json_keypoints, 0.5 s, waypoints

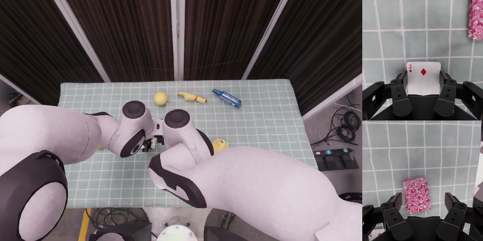R 353 23 81, -15 -1 -99, -99 -8 15, 70. L 442 164 18, -1 0 -100, -100 -9 1, 51. Camera 189 -4 894, 39 4 -92, 9 -100 0
{"right": {"points": [370.9, 24.2, 199.3, 397.3, 26.5, 73.9, 308.6, 19.4, 87.4]}, "left": {"points": [443.4, 163.4, 138.0, 406.8, 160.5, 18.4, 477.4, 167.0, 17.7]}}

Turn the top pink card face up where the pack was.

{"right": {"points": [370.7, 23.7, 199.7, 397.3, 26.1, 74.3, 308.7, 18.7, 87.6]}, "left": {"points": [443.6, 162.8, 139.0, 415.9, 159.7, 19.1, 470.3, 164.7, 18.9]}}
